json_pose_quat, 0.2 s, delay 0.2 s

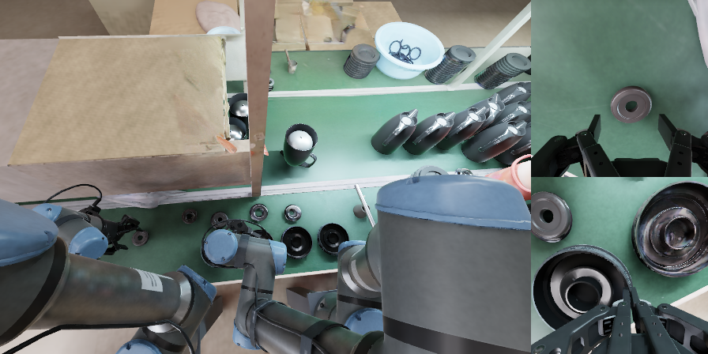R 223 71 68, 0 0 -100, -50 -86 0, 3. L 323 434 45, -4 -22 -97, 76 -64 11, 71. Camera 162 -2 896, 40 -9 -91, -10 -99 5
{"right": {"position": [0.223, 0.071, 0.068], "rotation": [0.001, -0.966, 0.260, 0.000], "gripper": 0.003}, "left": {"position": [0.323, 0.434, 0.045], "rotation": [0.093, 0.904, 0.413, -0.067], "gripper": 0.071}}

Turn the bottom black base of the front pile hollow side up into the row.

{"right": {"rotation": [0.001, -0.966, 0.259, 0.001], "gripper": 0.000}, "left": {"position": [0.329, 0.428, 0.045], "rotation": [0.002, 0.868, 0.497, -0.002], "gripper": 0.072}}
